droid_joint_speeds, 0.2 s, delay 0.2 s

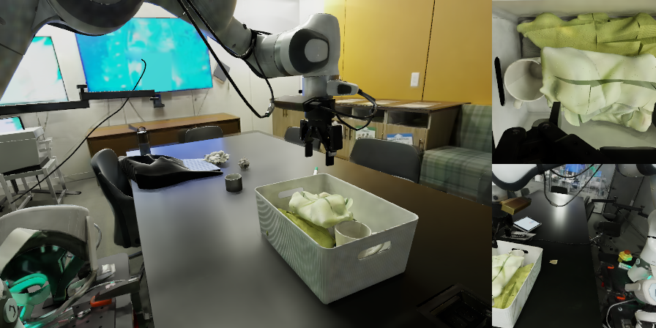R joints 6 35 6 -79 -4 114 14, 711 131 295, -1 0 -100, 3 100 0, 87. Camera 271 -438 517, 36 88 -30, 92 -39 -6

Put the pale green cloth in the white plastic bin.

[-0.01, -0.02, 0.01, -0.03, 0.02, 0.02, 0.00, 0.01]
